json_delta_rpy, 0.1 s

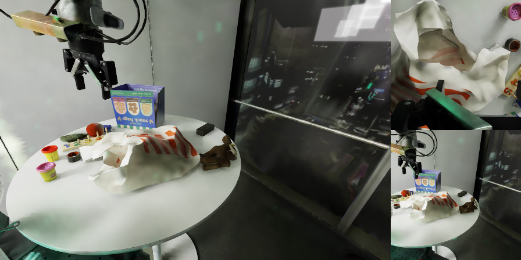R 347 121 306, 4 19 -98, -5 98 18, 88. Camera 33 -321 426, 84 33 -43, 39 -92 4

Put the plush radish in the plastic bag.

{"arm": {"position": {"x": 17.7, "y": 27.3, "z": -7.2}, "rotation": {"roll": -0.9, "pitch": 0.6, "yaw": -2.7}}}
